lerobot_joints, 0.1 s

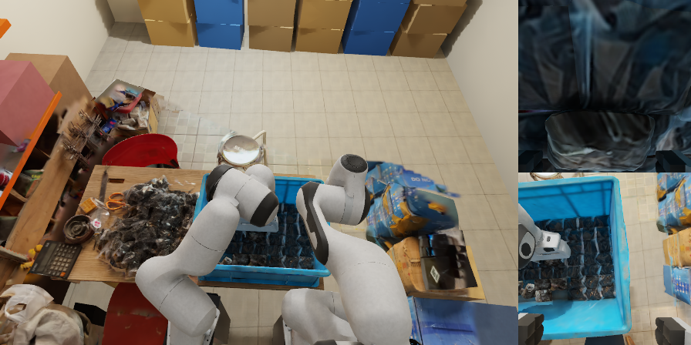R joints -1 -39 -1 -160 1 120 46, 323 -217 479, 0 2 -100, -5 -100 -2, 78. L joints -32 52 6 -121 -33 141 46, 363 20 51, -50 -4 -87, 6 -100 1, 78. Camera -123 -11 1382, 53 3 -85, 11 -99 3
{"right_j1.pos": -0.7, "right_j2.pos": -39.3, "right_j3.pos": -1.0, "right_j4.pos": -159.6, "right_j5.pos": 0.7, "right_j6.pos": 120.0, "right_j7.pos": 45.9, "right_grip.pos": 100, "left_j1.pos": -31.9, "left_j2.pos": 51.8, "left_j3.pos": 6.0, "left_j4.pos": -120.6, "left_j5.pos": -32.8, "left_j6.pos": 141.1, "left_j7.pos": 45.6, "left_grip.pos": 100}

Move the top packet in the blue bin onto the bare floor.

{"right_j1.pos": -0.7, "right_j2.pos": -39.3, "right_j3.pos": -1.0, "right_j4.pos": -159.6, "right_j5.pos": 0.7, "right_j6.pos": 120.0, "right_j7.pos": 45.9, "right_grip.pos": 100, "left_j1.pos": -31.8, "left_j2.pos": 52.6, "left_j3.pos": 6.1, "left_j4.pos": -120.0, "left_j5.pos": -32.3, "left_j6.pos": 140.9, "left_j7.pos": 44.9, "left_grip.pos": 100}
